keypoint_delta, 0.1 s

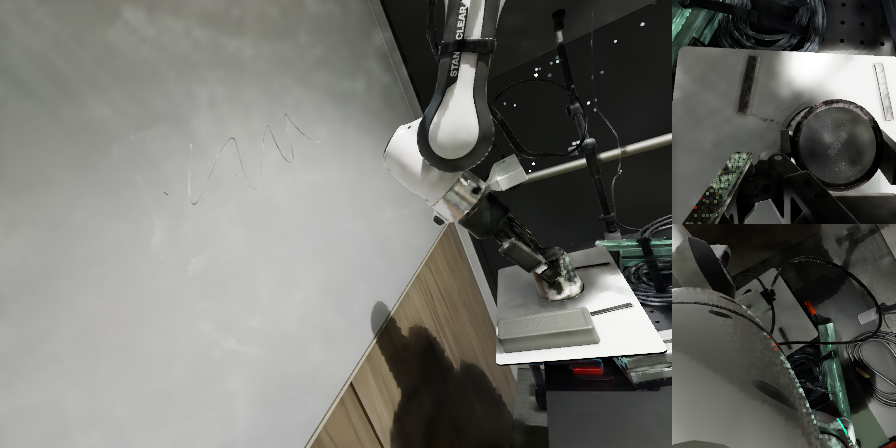R 255 318 531, 45 87 -21, -41 -1 -91, 61. Camera 435, -8 18 98, 91 42 0

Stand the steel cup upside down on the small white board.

R496505503483501462515503537
